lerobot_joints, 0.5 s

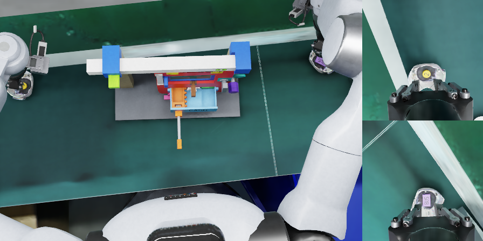R joints -130 -69 26 68 88 -23 -46, 485 -465 66, -14 -22 -97, 82 -57 1, 26. L joints 5 -30 36 -86 30 15 83, 493 432 70, 6 25 -97, -98 20 -1, 30. Camera 120 -3 1273, 17 -2 -99, -11 -99 0
{"right_j1.pos": -130.1, "right_j2.pos": -69.4, "right_j3.pos": 26.2, "right_j4.pos": 68.5, "right_j5.pos": 88.4, "right_j6.pos": -23.4, "right_j7.pos": -45.8, "right_grip.pos": 29, "left_j1.pos": 5.3, "left_j2.pos": -30.3, "left_j3.pos": 36.4, "left_j4.pos": -86.1, "left_j5.pos": 30.5, "left_j6.pos": 14.8, "left_j7.pos": 83.3, "left_grip.pos": 33}

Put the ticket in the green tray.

{"right_j1.pos": -134.5, "right_j2.pos": -68.5, "right_j3.pos": 27.0, "right_j4.pos": 67.0, "right_j5.pos": 88.7, "right_j6.pos": -22.2, "right_j7.pos": -42.9, "right_grip.pos": 35, "left_j1.pos": 4.1, "left_j2.pos": -30.9, "left_j3.pos": 42.3, "left_j4.pos": -82.8, "left_j5.pos": 28.2, "left_j6.pos": 14.9, "left_j7.pos": 78.3, "left_grip.pos": 34}
